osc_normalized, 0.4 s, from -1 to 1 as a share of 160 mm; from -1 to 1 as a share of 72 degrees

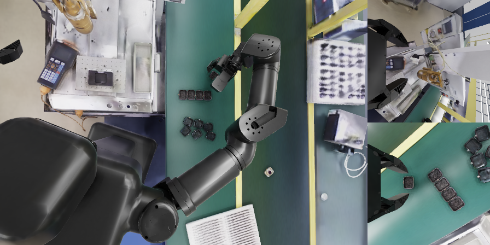R 516 -351 33, 0 0 -100, 26 97 0, 64. L 311 332 239, 82 -13 -56, -16 -99 1, 94. Camera 193 -141 850, 7 -17 -98, 33 -93 18

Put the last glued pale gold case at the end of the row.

[-0.002, -0.013, -0.060, -0.005, 0.003, -0.008, -0.37, 0.000, 0.000, 0.000, 0.000, 0.000, 0.000, -1.00]
